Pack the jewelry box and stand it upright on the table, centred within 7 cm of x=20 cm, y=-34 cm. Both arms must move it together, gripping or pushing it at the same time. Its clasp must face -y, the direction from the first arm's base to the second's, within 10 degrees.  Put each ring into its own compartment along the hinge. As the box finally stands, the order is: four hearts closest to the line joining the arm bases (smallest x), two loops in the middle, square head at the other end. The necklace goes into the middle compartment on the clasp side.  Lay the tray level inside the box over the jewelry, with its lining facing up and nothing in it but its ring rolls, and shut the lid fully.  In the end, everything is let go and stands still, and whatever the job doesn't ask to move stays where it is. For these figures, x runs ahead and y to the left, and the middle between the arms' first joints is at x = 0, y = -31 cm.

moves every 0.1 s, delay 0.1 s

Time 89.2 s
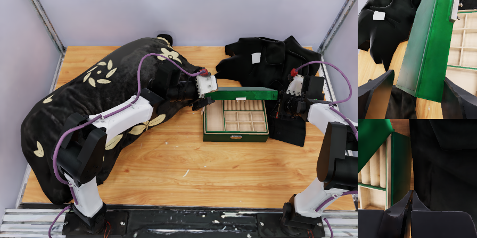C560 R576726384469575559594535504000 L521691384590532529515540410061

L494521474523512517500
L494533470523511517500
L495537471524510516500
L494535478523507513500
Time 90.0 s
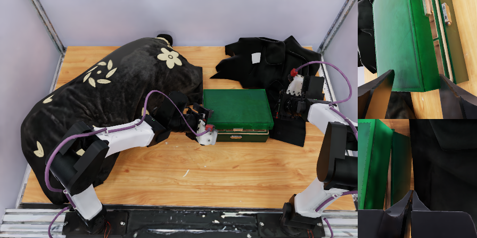C560 R576726384469575559594535504000 L520711366586546520480568430061

L496506506515500500500
L492504507511499500500
L489501508508498500500
L483499509505497500500
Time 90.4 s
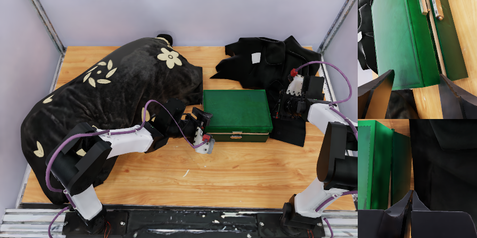C560 R576726384469575559594535504000 L518714365587545522477575438061

L478497508503496500500
L477496509496494500500
L480496509490493501500
L485501507477491503500
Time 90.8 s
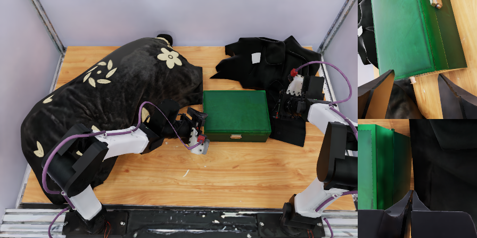C560 R576726384469575559594535504000 L514714366586545524478576438061

L488506503466490505500
L491506504457487505500
L489514501450485507500
L488528496444484509475
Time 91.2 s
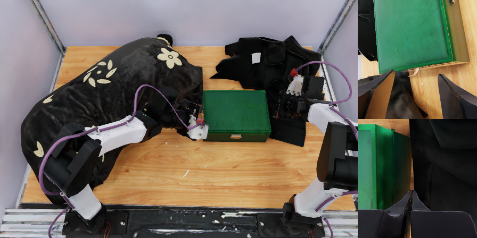C560 R576726384469575559594535504000 L512709370584550521483561422061

L487537490441484510475
L490539487449486509483
L493539485457489508500
L497536485470493506500
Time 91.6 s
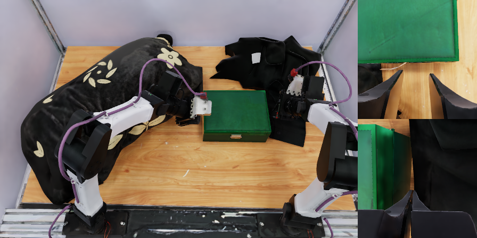C560 R576726384469575559594535504000 L510716372579561507492521403036

L501531488480495504500
L501520492488496502500
L502511494492497501500
L501507496494498500500
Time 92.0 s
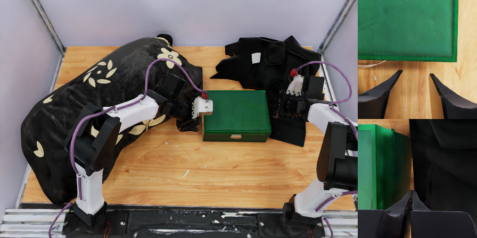C560 R576726384469575559594535504000 L510724370576565500496505400036

L500507497494498500500
L499507497494498500500
L499508497494499501500
L500508496495499501500
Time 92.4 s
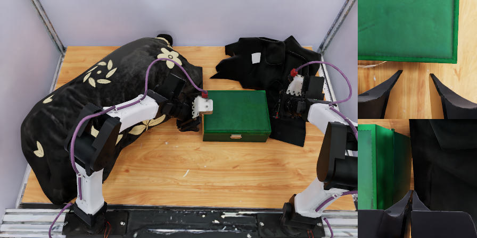C560 R576726384469575559594535504000 L510724370577564500497503400036

L500506497496500501500
L500502498
hold
hold
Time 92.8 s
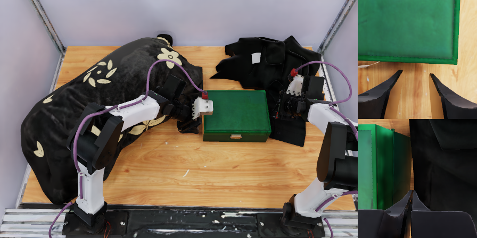C560 R576726384469575559594535504000 L510726369576565498498499400036

hold
L500498501
L500498502
L500499502
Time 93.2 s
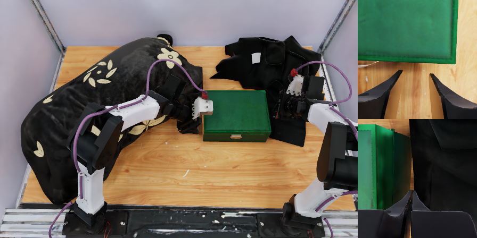C560 R576726384469575559594535504000 L510726369576565497498499400036

L501499501
hold
hold
hold
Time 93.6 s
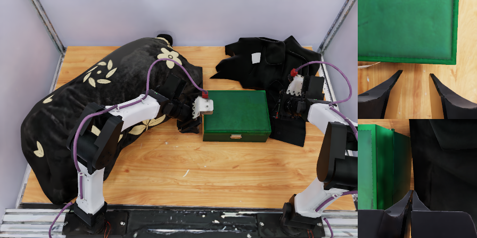C560 R576726384469575559594535504000 L511726369576565497497499400036

hold
R496500502 L504501501
R493499504 L509500502
R480500499498498504500 L520494504504502497500
R468501493496495507500 L528487506506503494500
R457502483492492513500 L537475506511505488500
R451502474489490519500 L543464509514507483500
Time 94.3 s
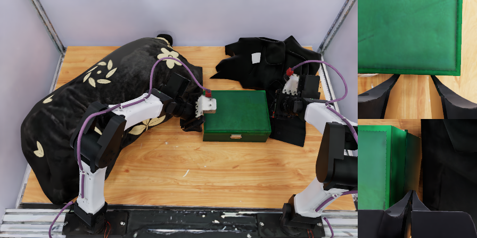C560 R572726384467574558593536506000 L514725370577564497496500400036

R444497471489488523500 L549451511518510478500
R435493467488485527500 L558437512523512473500
R435485470490485527500 L558429513524513472500
R435477473491484527500 L559420513525513471500
R436472469491484527500 L558416509524513471500
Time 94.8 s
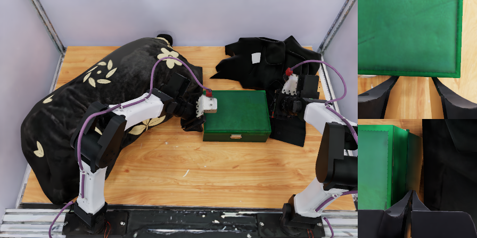C560 R572726384467575558593536506000 L514725370577564497497500400036

R436468466491484527500 L557412506524513471500
R435472457492484527500 L556412498525512471500
R434478449491483527500 L555412490526510470500
R431487443488479528500 L554408483526504468500
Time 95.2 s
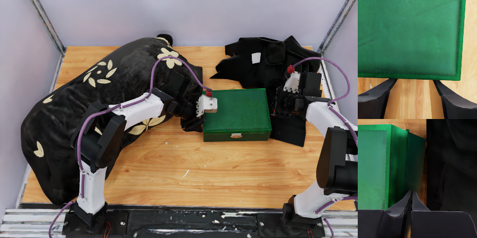C560 R572720383468573560593536507000 L514724369576565497497498400036

R429497439484474528500 L552405478528497467500
R426500443483468529500 L553399481528489465500
R423498446484464530500 L553396487528482463500
R420495451484460531500 L554394494527475461500
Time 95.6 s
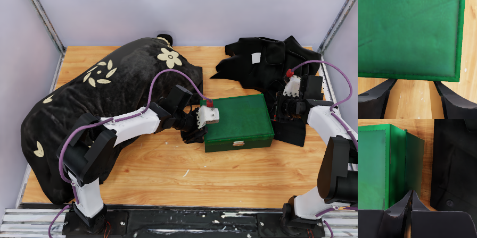C560 R570720376465576554593535510000 L514722357576565504508498400036

R417491454483459533500 L554393500526469459500
R413487453481458534500 L552396501523462458500
R410485447479458535500 L551396498521456457500
R408484440476458536500 L549399495519450457500
